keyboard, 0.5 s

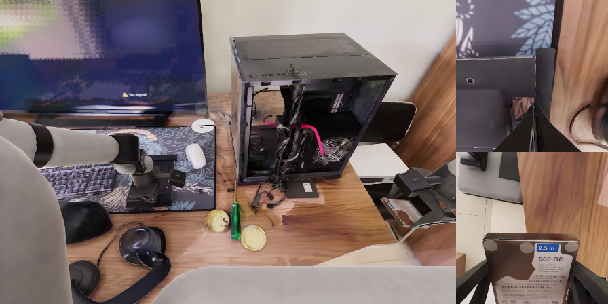R 396 457 263, -34 94 -6, -17 1 99, 69. L -227 577 370, -2 100 -6, 7 -6 -100, 2. Base. Camera 616, 0 71 70, 100 0 0

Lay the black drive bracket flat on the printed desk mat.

R> x11 L> d2 f16 w4 i1 e1 x2
